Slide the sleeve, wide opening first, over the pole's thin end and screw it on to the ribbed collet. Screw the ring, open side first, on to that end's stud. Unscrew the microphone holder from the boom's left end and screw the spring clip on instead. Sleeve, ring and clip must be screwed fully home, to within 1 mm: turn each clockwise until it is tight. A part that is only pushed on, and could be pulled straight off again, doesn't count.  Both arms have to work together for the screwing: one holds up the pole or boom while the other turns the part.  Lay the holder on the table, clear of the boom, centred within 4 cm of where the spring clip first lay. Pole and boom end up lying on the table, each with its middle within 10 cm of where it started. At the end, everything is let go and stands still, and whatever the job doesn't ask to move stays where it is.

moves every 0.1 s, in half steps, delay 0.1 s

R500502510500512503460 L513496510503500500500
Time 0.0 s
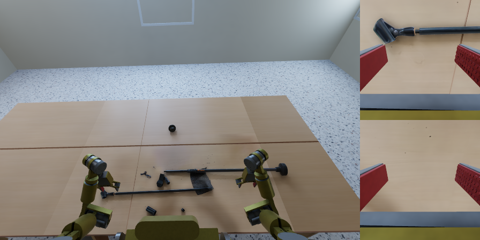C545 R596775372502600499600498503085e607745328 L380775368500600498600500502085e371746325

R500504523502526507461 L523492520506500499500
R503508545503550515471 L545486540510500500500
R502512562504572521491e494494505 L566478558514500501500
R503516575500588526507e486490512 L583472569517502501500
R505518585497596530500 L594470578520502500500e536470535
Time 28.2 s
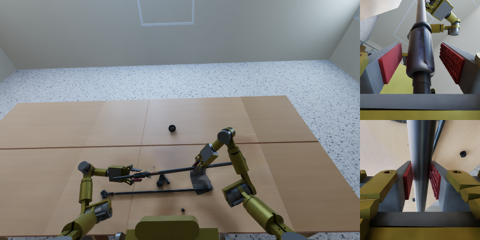C545 R513756394448584487521498402022e578722345 L434741376597483483498423563052e371747321

hold
L499500502500500500495
L499500502500500500495
L500500500500500500494
L500500500500500500494
L500500500500500500495
L500500500500500500494
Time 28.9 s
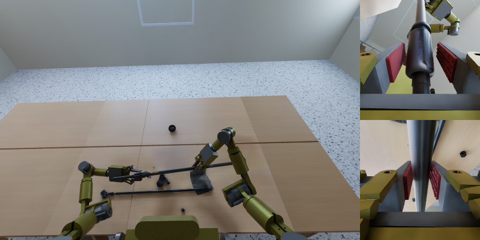C545 R513756394448584487521498402022e578722345 L434741376597483483498423563042e371747321

L500500500500500500494
L500500500500500500495
L500500500500500500494
L500500500500500500494
L500500500500500500495
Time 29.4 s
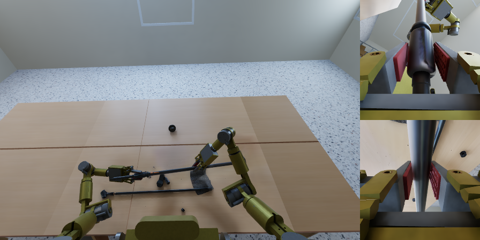C545 R513756394448584487521498402022e578722345 L434741376597483483498423563034e371747321

L500500500500500500495
L504500501500500500507
L509500502
L510502503516500502500
L513504503531502506500
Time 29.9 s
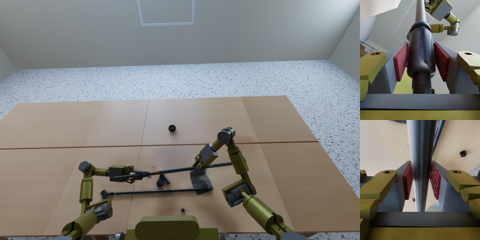C545 R513756394448584487520497402022e578722345 L435741377597483482498421561034e371747322

L509502502557508514500
L503502500581510519500
L500500503587510519500
L502502501588512520500
L502502501585512520500
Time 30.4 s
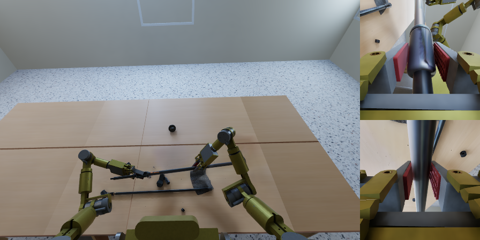C545 R513756394448584487521497402022e578722345 L437742376595513473513401498034e370741328

L500502503584512519500
L500502503587512519500
L502500501590512521500
L502502501590512521500
L500504503591512520500
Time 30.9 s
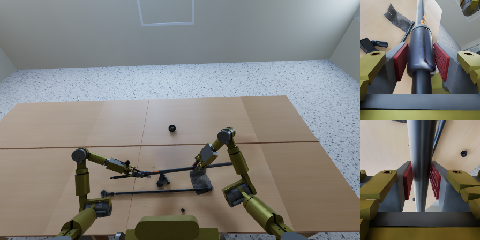C545 R513756394447584487520498402022e578722345 L436742377586549490525441423034e371743327

L500502503585510518500e515542461
L502502501576510516500e517542458
L503500500556508513500
L501502498537506508500
L508494499520500500500e780414549
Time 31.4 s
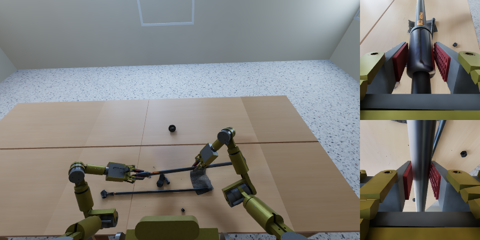C545 R513756394447584487520497402022e578722345 L435744379578559520519508402035e382750320

L531482489503498492500e640438522
L517488498
hold
hold
hold
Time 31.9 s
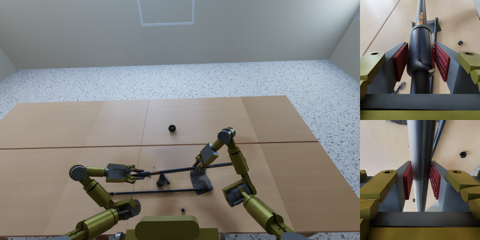C545 R514756394448584487520497402021e578722345 L436743378578558523519513403035e413741325

L500500500500500500514
L500500500500500500512
L500500500500500500509
hold
hold
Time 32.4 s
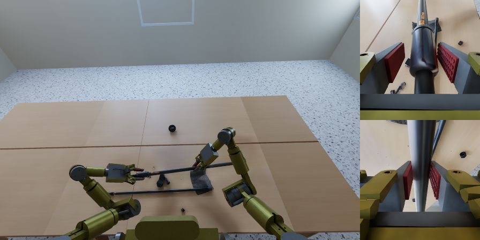C545 R514756394448584487521498402021e578722345 L436743378578558523519513403045e413741325

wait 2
L500500500497500500500
L500500500494498498500
L498498499470496492500e469496514
L497500498446494488500e455484529
L493500500430492486500
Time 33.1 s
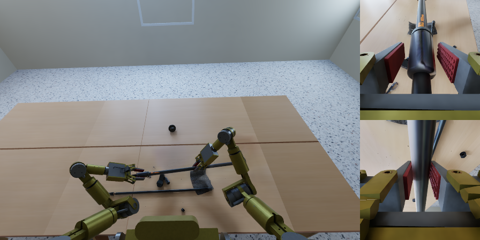C545 R514756394448584487521498402021e578722345 L437742378580557515522495403045e410739328

L497496498418490482500
L498494499412488480500e453470532
L497494498409488480500e439484524
L492498497407490479500
L494496498407488479500
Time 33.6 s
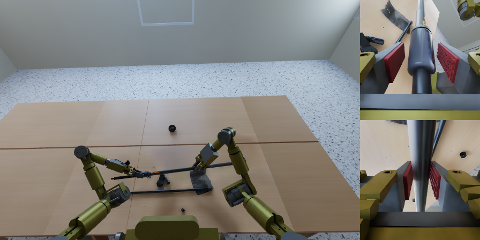C545 R514756394448584487521498402021e578722345 L436742377590540482523422443045e399732336

L495494496413490481500
L496494499421490482500e457508497
L497496500441492488500e465516490
L495502496460496492500
L498500499481498495495
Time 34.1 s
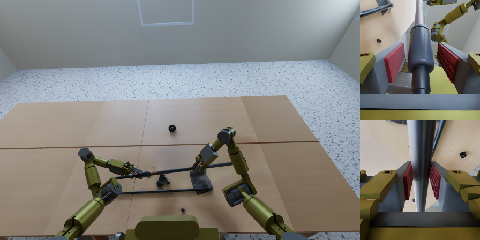C545 R514756394448584487521498402021e578722345 L435741377596509473512401510045e390731337

L500500500497500498495
L500500500500500500494
L498500499500500500494
L498500499500500500495
L500500500500500500494
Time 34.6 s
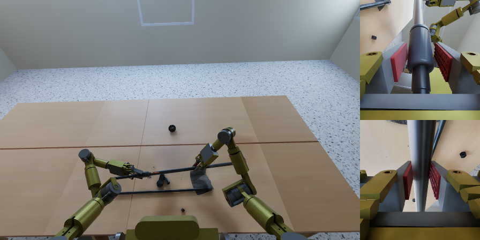C545 R514756394448584487521498402021e578722345 L435741377596506473510402515036e389731337

L500498500500500500494
L500500500500500500495
L500500500500500500495
L501500498515502504507
L503502500531504506500
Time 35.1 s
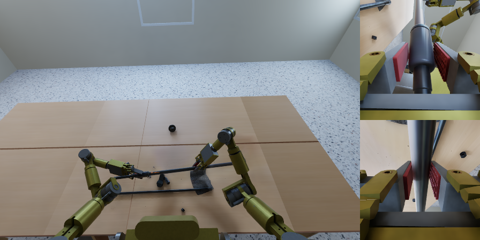C545 R514756394448584487521498402021e578722345 L435741377596507473511402514034e389731337

L503502502566510513500
L502504501594514519500
L502504501597512522500e505532481
L503502502594512522500e493548470
L500506500594514522500
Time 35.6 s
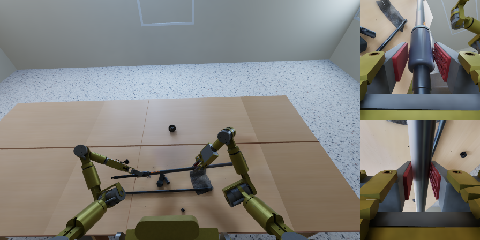C545 R514756394448584487520497402022e578722345 L435741378590539482523421444035e391735334

L499504502595512520500
L502504501595512520500e483560449
L502504501597514522500e470568437
L500506497568510517500
L500506497538504509500
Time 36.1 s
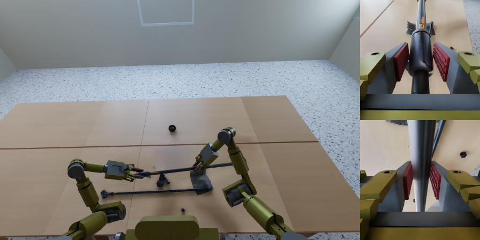C545 R514756394448584487520497402022e578722345 L436742378580558517521499402034e391747324

L498500499520502503500
L520484487502502494500e571462512
L501492498e499498502
L493498500e484506501
L496498499
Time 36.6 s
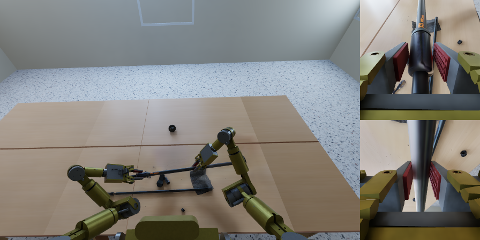C545 R513756394448584487520497402022e578722345 L435742378578558523519512403035e413740326

Le490506500
Le490508497
Le490508497
Le490508497
L500500500501500498514
L500500500501500498507
hold
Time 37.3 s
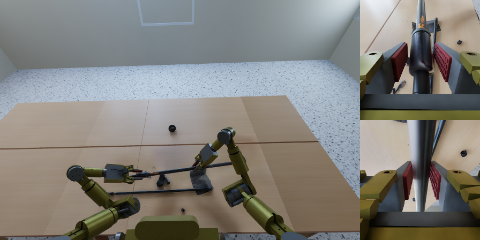C545 R513756394448584487521498402022e578722345 L434742378579557523519513403040e413740326

hold
hold
hold
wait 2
L496500499
L493500500
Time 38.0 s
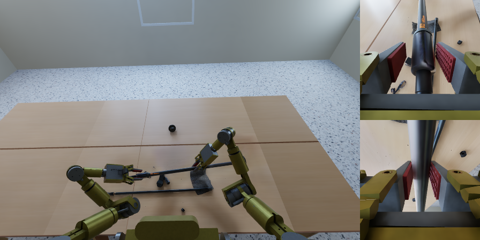C545 R513756394448584487521497402022e578722345 L434742378579557523520513403041e412740326

L468496493e454512505
L444492487e430514509
L442494490e428512508
L448496493
L471498495499500502460
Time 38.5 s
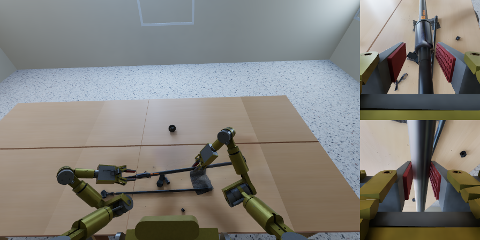C545 R513756394448584487521498402022e578722345 L424740376579557524520513403041e401742328

L493498500500500500460e486504499
L500500500500500500473e491506495
L500502500500500500486
L500500500500500500486
L500500500500500500486
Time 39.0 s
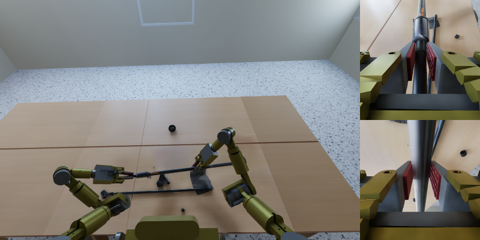C545 R513756394448584487520497402022e578722345 L421740375579557524519513403016e397742328

L497500500
L492500497
L484498495e459514491
L477496497e444520487
L471500495
L472498494
L481498495e453512486
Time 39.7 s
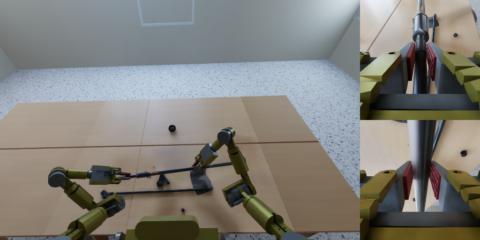C545 R513756394448584487520498402022e578722345 L416739374579557523519513403016e389744327

L488500499e447518480
L491504498
hold
hold
hold
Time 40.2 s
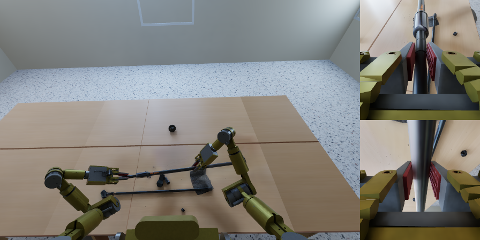C545 R513756394447584487520498402022e579722345 L414739374579557523519514403016e382746325

R513502503 L500500500500500500539
R528500506 L500500500500500500539
R556500513 L501498498500500500534e476508489
R578500520e567490508 L500494497500500500514e469508488
R583500521e569488508 L495484494
R584502519 L498464496
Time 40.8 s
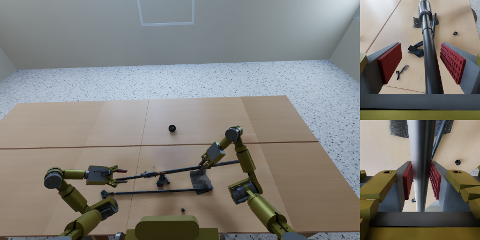C545 R526756396447584486522498403022e587721346 L413738373579557523520513403053e379746324

R557500514 L505450496503506502500
R537500511 L513442493506510505500e456470521
R516500505 L540456493517524513482e460472519
R504498501 L565478492523538523482
L595496492528552526489
